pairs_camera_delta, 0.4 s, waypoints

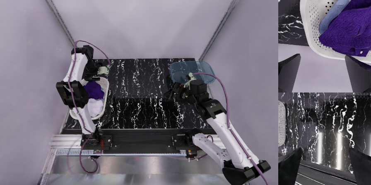R 193 19 707, -39 -31 87, 85 23 47, 86. L -343 -120 861, 1 38 92, -2 92 -38, 85. Camera 857, -1 -51 -86

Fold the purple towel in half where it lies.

R: position x=+0 y=+0 z=+0 | L: position x=+31 y=+4 z=-67 rotation rx=+7.0 ry=-0.5 rz=-1.1 grip=+1
